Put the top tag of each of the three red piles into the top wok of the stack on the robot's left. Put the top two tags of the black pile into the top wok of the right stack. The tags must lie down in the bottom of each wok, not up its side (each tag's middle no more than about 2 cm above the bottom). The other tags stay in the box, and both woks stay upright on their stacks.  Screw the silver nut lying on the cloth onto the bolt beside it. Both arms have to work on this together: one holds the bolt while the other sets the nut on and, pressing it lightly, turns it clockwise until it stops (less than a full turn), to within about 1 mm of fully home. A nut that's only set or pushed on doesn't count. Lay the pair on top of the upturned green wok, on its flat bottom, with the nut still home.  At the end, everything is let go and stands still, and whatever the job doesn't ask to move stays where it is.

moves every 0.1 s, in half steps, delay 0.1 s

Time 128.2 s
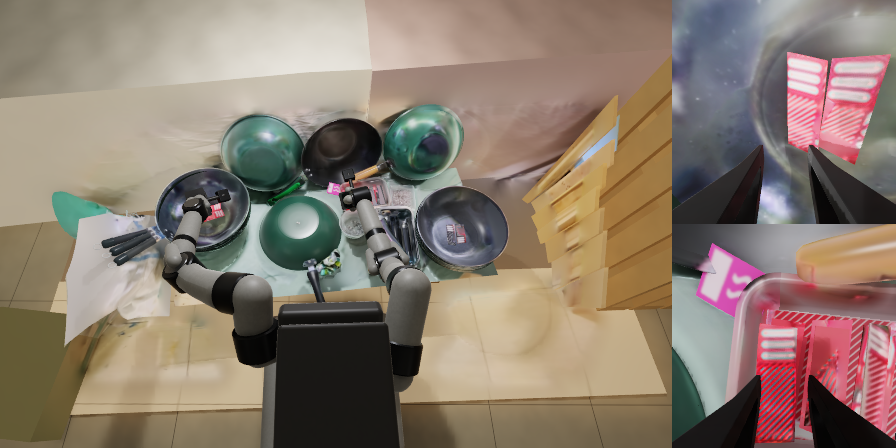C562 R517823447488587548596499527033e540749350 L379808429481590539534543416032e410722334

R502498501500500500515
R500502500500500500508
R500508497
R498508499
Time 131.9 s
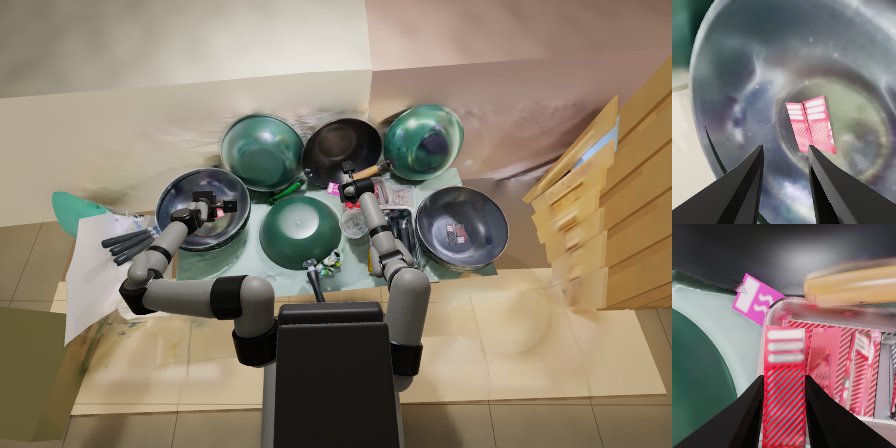C562 R513805444476587544594508534028e545749348 L399785419507581558500558418032e397702315

R478438476491478518500 L557466481512526497500
R476448476493482515500 L549476485510522497500
R465458473492482514500 L554482486508524496500
R452464468489478517500 L561482489510526497500
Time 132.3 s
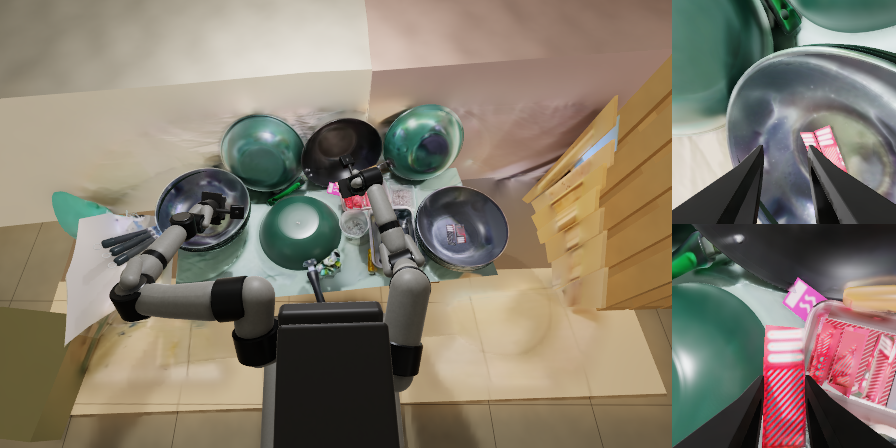C562 R509795440463586536588520543028e551748348 L409780416518577561489564424032e396698311

R453470469493480515500 L560486491510522497500
R454478472495484514500 L560490491510522497500
R444488464491482515500e509482507 L562492492510524497500
R438490459489480517500e508480509 L565492492510524497500
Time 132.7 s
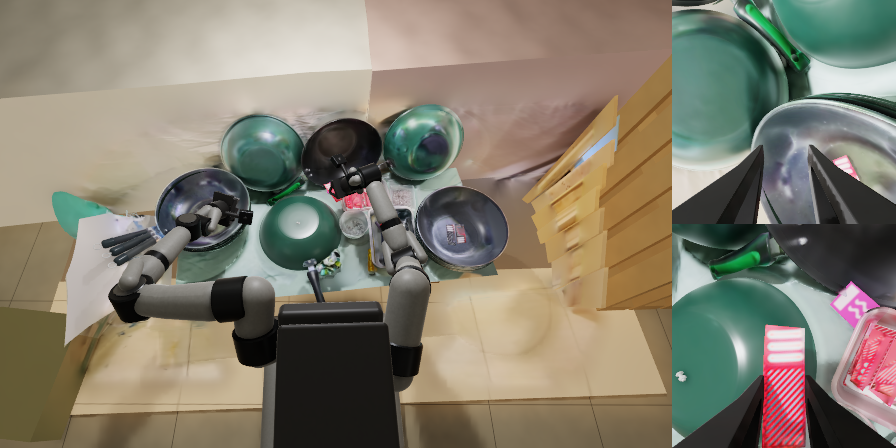C562 R495790432446581523576535554028e552745350 L423777415531571563476570433032e396698311

R446486471493482515500 L570494491508524496500
R446488471493482515500 L576496490509524495500
R441490465492482517500 L573496491509524495500
R446488468493484515500 L574496489508526496500
